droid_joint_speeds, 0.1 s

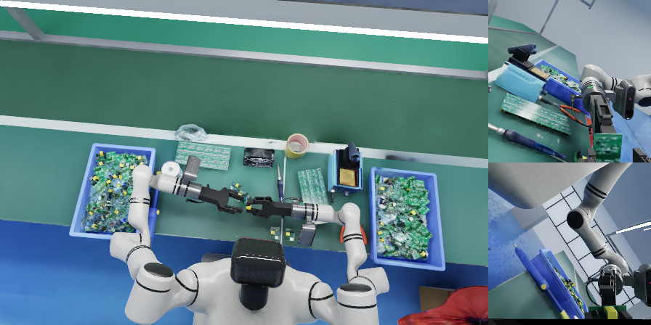R joints 11 111 -100 -69 -62 -82 15, 252 19 163, 1 100 -3, 51 2 86, 37. L joints -21 -102 81 67 74 102 -118, 254 60 171, -14 -96 -23, -86 0 52, 47. Camera 79 38 1166, 31 2 -95, 9 -100 1

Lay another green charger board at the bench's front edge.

[-0.46, -0.69, -0.25, -1.72, -0.61, 0.71, 2.01, 1.00, -0.02, 0.37, 0.18, 0.87, 0.27, -0.31, -2.08, 0.22]
